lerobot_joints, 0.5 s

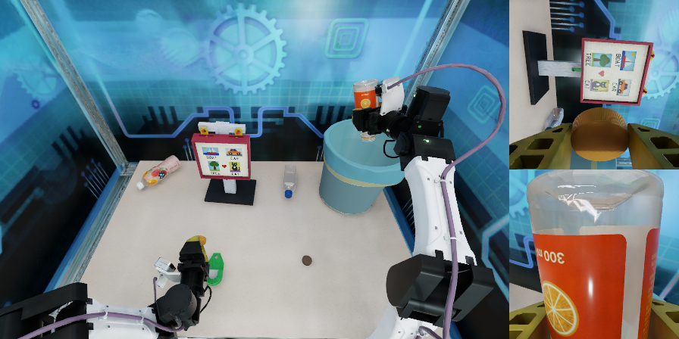R joints -12 107 120 -26 -25 -15, 546 -353 437, 95 23 -21, 26 -95 14, 53. L joints -62 90 18 72 -65 -94, 275 110 178, 100 5 0, 0 7 100, 38. Camera -42 -63 807, 69 3 -72, 2 -100 -1
{"right_j1.pos": -12.5, "right_j2.pos": 107.4, "right_j3.pos": 119.6, "right_j4.pos": -26.0, "right_j5.pos": -24.9, "right_j6.pos": -15.1, "right_grip.pos": 57, "left_j1.pos": -61.8, "left_j2.pos": 90.4, "left_j3.pos": 18.4, "left_j4.pos": 72.2, "left_j5.pos": -64.7, "left_j6.pos": -94.3, "left_grip.pos": 41}

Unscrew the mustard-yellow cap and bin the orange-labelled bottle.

{"right_j1.pos": -13.8, "right_j2.pos": 114.4, "right_j3.pos": 126.6, "right_j4.pos": -29.0, "right_j5.pos": -25.8, "right_j6.pos": -19.7, "right_grip.pos": 15, "left_j1.pos": -61.8, "left_j2.pos": 90.4, "left_j3.pos": 18.4, "left_j4.pos": 72.2, "left_j5.pos": -64.7, "left_j6.pos": -94.3, "left_grip.pos": 0}
